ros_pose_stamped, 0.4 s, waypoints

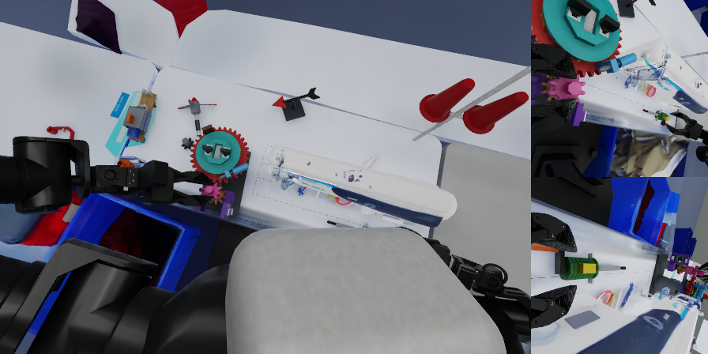R 213 -306 44, 16 87 -47, 96 -3 27, 50. L 214 229 179, 19 -68 -70, -96 -27 0, 28. Camera 149 58 863, 20 5 -98, 24 -97 0
right_pose: {position: {x: 0.2133, y: -0.3057, z: 0.0441}, orientation: {x: -0.567, y: -0.643, z: -0.442, w: 0.265}}
right_gripper: {position: 0.0498}
left_pose: {position: {x: 0.2142, y: 0.2288, z: 0.1785}, orientation: {x: 0.737, y: -0.556, z: 0.305, w: 0.234}}
left_gripper: {position: 0.0283}

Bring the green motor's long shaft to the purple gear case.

right_pose: {position: {x: 0.2194, y: -0.2712, z: 0.0268}, orientation: {x: -0.566, y: -0.643, z: -0.444, w: 0.265}}
right_gripper: {position: 0.0490}
left_pose: {position: {x: 0.2140, y: 0.2286, z: 0.1786}, orientation: {x: 0.737, y: -0.556, z: 0.304, w: 0.233}}
left_gripper: {position: 0.0295}
